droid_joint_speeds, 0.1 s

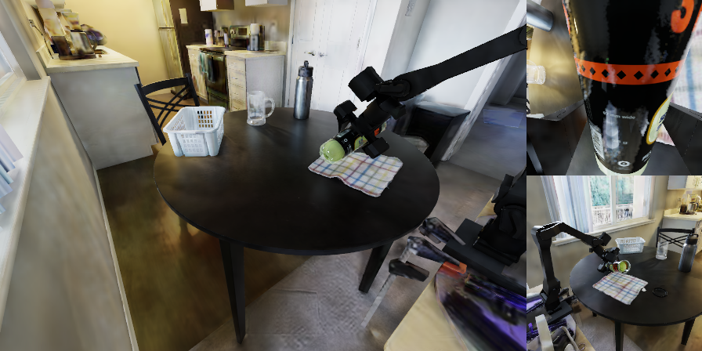R joints 4 95 61 -22 18 89, 415 -25 110, 55 -27 -79, -83 -7 -56, 71. Camera 66 591 410, 66 -51 -56, -61 -79 0

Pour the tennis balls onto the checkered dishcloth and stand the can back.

[-0.30, 0.38, 0.42, -0.50, -0.09, 0.72, 0.30]
